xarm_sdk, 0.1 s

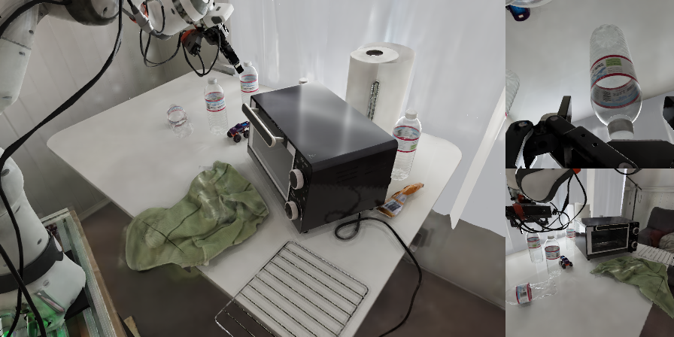R 713 360 184, 40 -12 -91, 28 96 -1, 87. Camera 159 -572 608, 41 67 -62, 82 -57 -7
arm.set_servo_cartesian([713.4, 360.5, 184.3, -179.5, 24.5, 164.2])
arm.set_gripper_position(850)

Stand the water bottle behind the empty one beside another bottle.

arm.set_servo_cartesian([653.0, 347.5, 202.2, -179.8, 24.0, 164.3])
